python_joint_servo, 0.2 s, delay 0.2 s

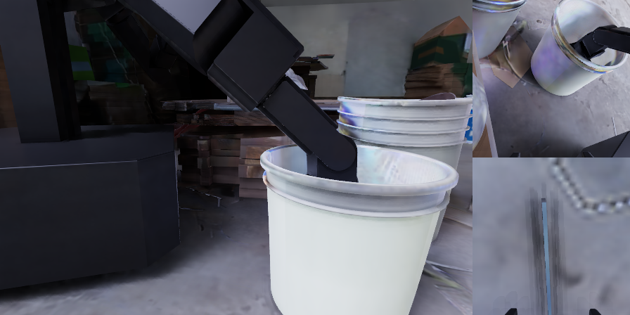R joints -47 29 86 -20 -7 43 5, 441 -427 49, 9 -8 -99, 96 -24 10, 34. L joints 36 -50 -19 134 94 26 -66, 351 145 573, 39 -76 -52, -64 -63 45, 28. Camera 191 -735 352, 24 94 -24, 97 -25 0
right.servo_j([-0.815, 0.500, 1.506, -0.343, -0.129, 0.742, 0.087])
right.gripper.move(0.034)
left.servo_j([0.622, -0.879, -0.332, 2.332, 1.649, 0.457, -1.150])
left.gripper.move(0.028)

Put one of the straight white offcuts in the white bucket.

right.servo_j([-0.834, 0.624, 1.448, -0.591, -0.208, 0.774, 0.263])
right.gripper.move(0.035)
left.gripper.move(0.030)
